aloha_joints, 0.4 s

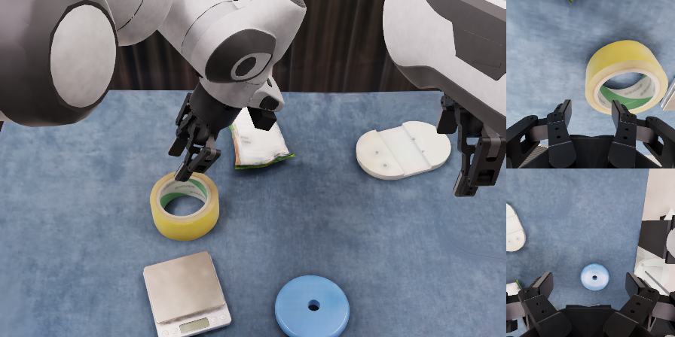R joints 0 -41 1 -152 0 112 45, 335 -243 316, 2 0 -100, -100 -1 -2, 85. L joints -11 34 -15 -103 33 111 -14, 545 96 81, -14 49 -86, -97 -26 1, 48. Camera -136 -17 835, 66 0 -75, 0 -100 0
[-0.190, 0.590, -0.266, -1.801, 0.582, 1.929, -0.243, 0.57, 0.005, -0.713, 0.010, -2.657, 0.004, 1.957, 0.791, 1.00]

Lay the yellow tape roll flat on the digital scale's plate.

[-0.188, 0.625, -0.260, -1.801, 0.598, 1.969, -0.258, 0.56, 0.005, -0.713, 0.010, -2.657, 0.004, 1.957, 0.791, 1.00]
